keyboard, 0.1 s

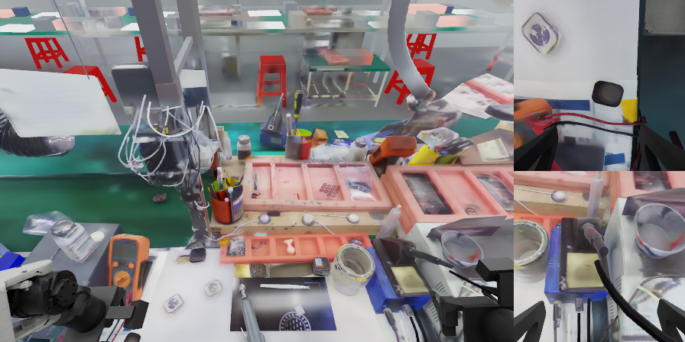R 380 488 198, 9 61 79, 99 -14 -1, 89. L -298 601 176, 12 99 6, -1 7 -100, 66. Base. Camera 709, 0 67 74, 100 0 0

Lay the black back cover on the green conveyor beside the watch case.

L> a1 f9 s5 k1 e4 j1
